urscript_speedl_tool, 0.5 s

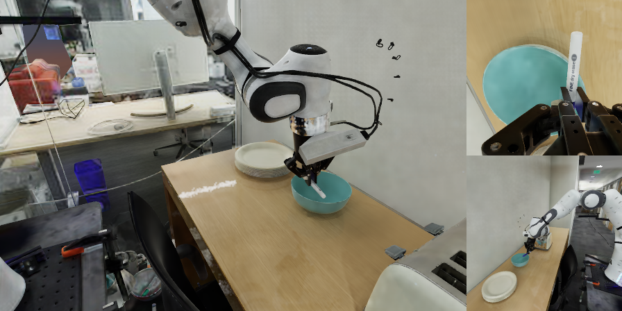R 201 388 615, 18 97 18, -95 22 -20, 13. Camera 514, -1 46 89, 100 1 0

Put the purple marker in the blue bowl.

speedl(in_tool([-0.044, -0.044, 0.005, 0.07, 0.02, 0.07]), a=5)
rq_move(255)
